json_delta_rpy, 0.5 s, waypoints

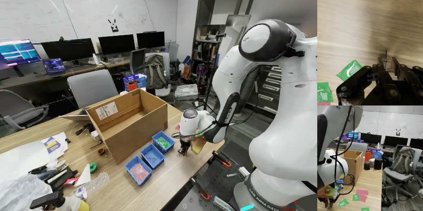R 362 18 22, 0 0 -100, -16 99 0, 19. Camera 99 395 738, 65 -47 -59, -62 -79 -5

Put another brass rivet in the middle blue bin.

{"arm": {"position": {"x": 1.1, "y": 2.3, "z": -8.6}, "rotation": {"roll": 0.3, "pitch": 0.1, "yaw": 0.0}}}
